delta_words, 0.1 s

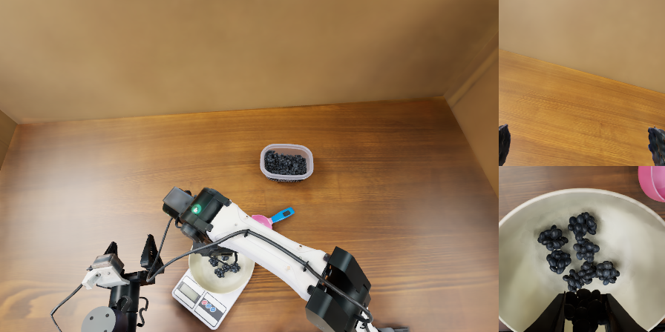R -76 721 159, 2 100 -2, 100 -2 1, 20. L -274 670 156, -10 8 99, 96 -25 12, 88. Camera 865, -1 88 47, 100 1 0

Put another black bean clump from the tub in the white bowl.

R right 3 down 29 near 11 tipnear 1 cw 1 tipright 2 close 1 L right 0 tipaway 0
